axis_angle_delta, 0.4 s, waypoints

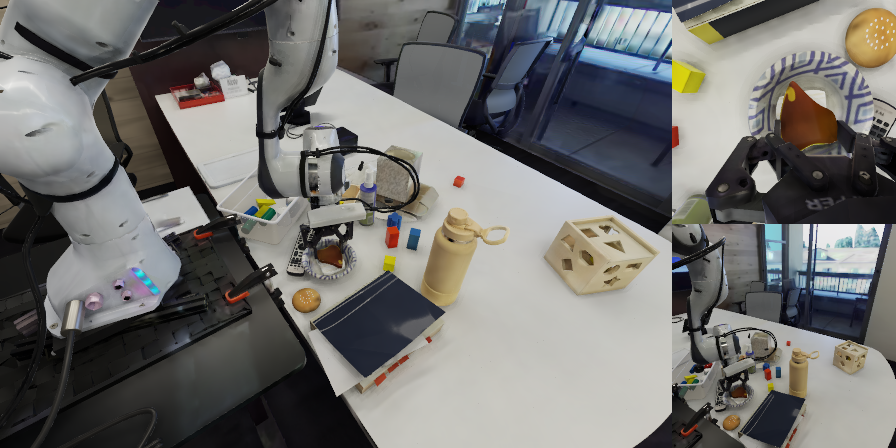R 412 -27 38, -8 -19 -98, -94 34 1, 70. Camera 81 -543 684, 43 62 -66, 82 -57 0

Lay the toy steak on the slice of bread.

position: -0.2 0.1 -1.4; rotation: -0.78 0.45 -0.43 0.3; gripper: 3.0
